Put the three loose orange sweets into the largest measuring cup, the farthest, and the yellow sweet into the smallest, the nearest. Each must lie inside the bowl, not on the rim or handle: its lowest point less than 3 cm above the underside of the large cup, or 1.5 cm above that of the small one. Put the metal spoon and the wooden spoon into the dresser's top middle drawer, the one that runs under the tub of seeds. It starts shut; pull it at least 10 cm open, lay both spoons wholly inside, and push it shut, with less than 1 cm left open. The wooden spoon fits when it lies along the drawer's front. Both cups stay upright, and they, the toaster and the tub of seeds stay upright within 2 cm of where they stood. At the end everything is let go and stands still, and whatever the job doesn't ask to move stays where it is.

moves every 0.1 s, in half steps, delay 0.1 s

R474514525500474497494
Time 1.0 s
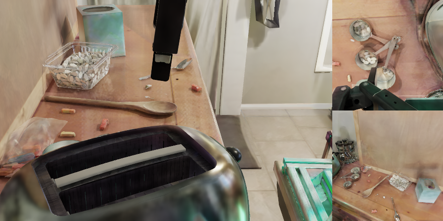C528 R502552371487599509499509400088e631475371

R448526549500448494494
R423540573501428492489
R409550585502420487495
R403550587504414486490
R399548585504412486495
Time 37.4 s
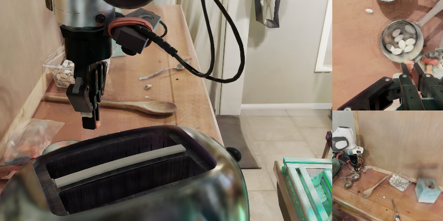C528 R469587393498600502491502400012e575465378

R466548445496482493490
R481566477498490494490
R488548495
R492524496
R493502495497500500514
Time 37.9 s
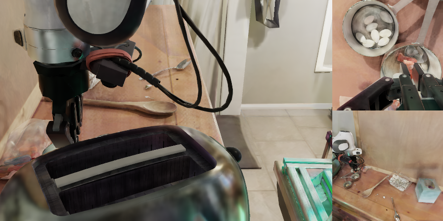C528 R465599387501600502499502400012e565467376

R493486495496500501510
R493482495496500501510
R496482495
R497486497
R503488497
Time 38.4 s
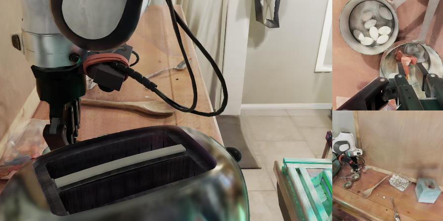C528 R464598386500600501499501400021e563467376

R507492499
R509494498
R509496498
R506498498
R503500497
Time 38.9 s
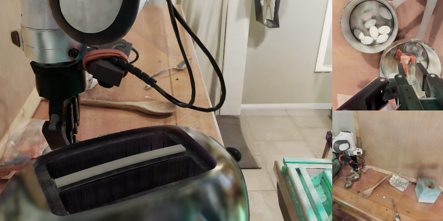C528 R464597386501600500499500400021e564467376

hold
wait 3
R504458507
R506414513
R525412567501502502504
R544424620
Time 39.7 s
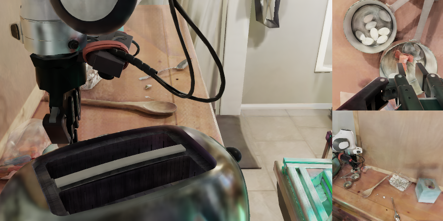C528 R465590387502600499498499400021e568466377

R565458667503502503508
R577484691504502502505
R589502689504502499508
R594506683504502499500
R602508670504502499507
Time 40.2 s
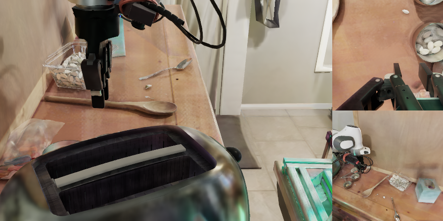C528 R477585420500600498495499400034e578464382

R611508666
R621510657506502500508
R629510650
R638512642505502503508
R642512637505502503500
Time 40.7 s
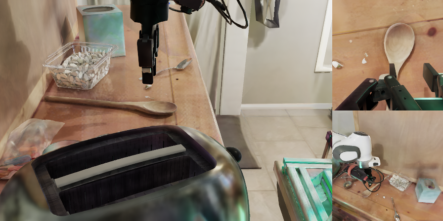C528 R500586450501600498492498400043e583465386

R646514633505502503508
R648516629508502504500
R648528626508502504508
R647538625508502501500
R631572612512500514505
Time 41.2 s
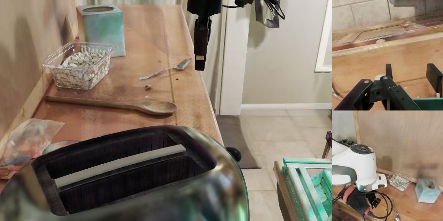C528 R529589473499600497488497401055e587465389

R608602597515500527500
R575594570515500521500
R547600547515498518500
R527594529516498516500
R512600521517498520500
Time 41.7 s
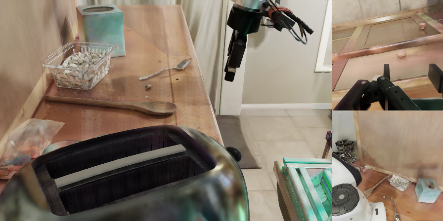C528 R541603483479598501488499401056e580467395

R521604519517498517500
R516612513517498520500
R513600512516498516500
R501610510515498521500
R499588514513498515500
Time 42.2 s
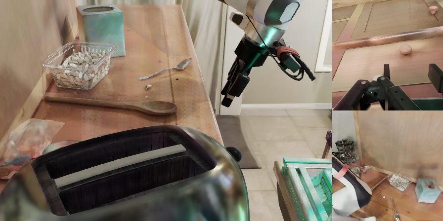C528 R539620482461592509488505401056e567472404

R476598509512498524500
R459610504511498532500
R441624495514496541500
R440640491514496541500
R466614494511498525500
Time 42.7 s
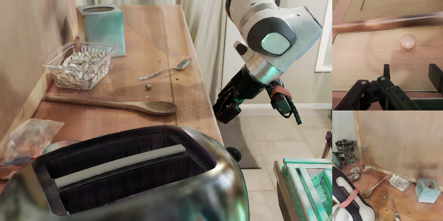C528 R528634480438577516487510401056e557482414

R493588501506498508500e390590525
R507560505503496495500e428560511
R511538507501496492500
R516522507499498493500
R522516505499500493500
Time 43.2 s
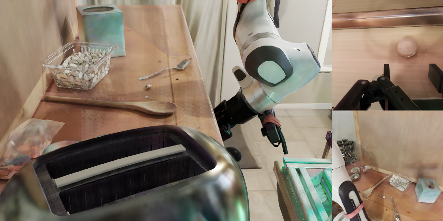C528 R524643480433572517488512401056e544493418

R523518499498502494500
R520518496498500494500
R513518494498500494500
R509512495
R504506499
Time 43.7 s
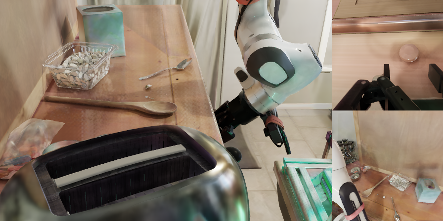C528 R527645480435574517488512401056e543493418

hold
hold
hold
hold
R497498497
